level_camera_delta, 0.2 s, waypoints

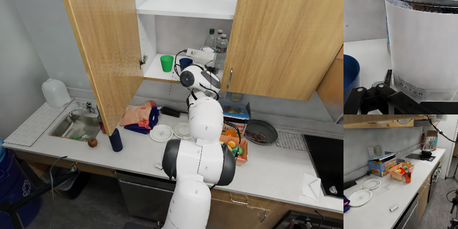R 197 548 1000, 39 31 87, 91 0 -41, 88. Camera 1122, 0 67 74, 100 0 0

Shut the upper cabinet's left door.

R483499468499499501501
